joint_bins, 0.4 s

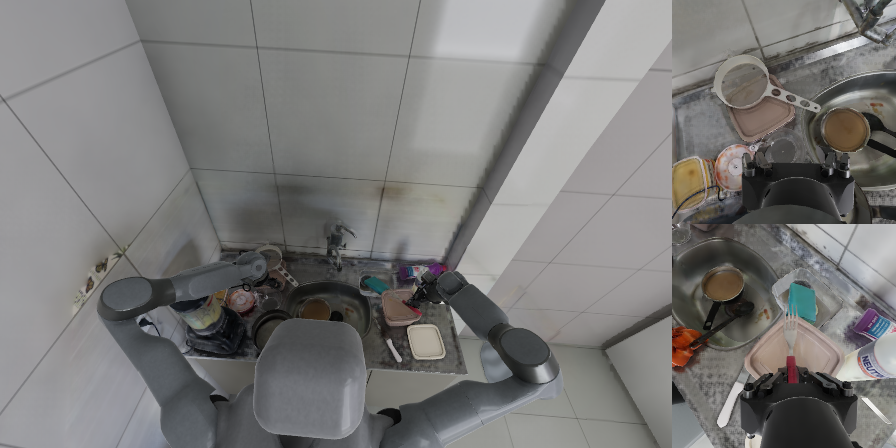R joints 76 32 -135 89 76 -26 -38, 528 -362 291, 25 29 -92, 77 -64 1, 15. L joints -64 -45 106 -102 -141 41 -36, 538 221 340, 36 -3 -93, -28 -96 -7, 74. Camera -97 -69 1400, 69 3 -72, 7 -100 3

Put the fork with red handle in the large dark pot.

135 133 119 142 142 131 143 0 115 114 152 135 147 128 165 208
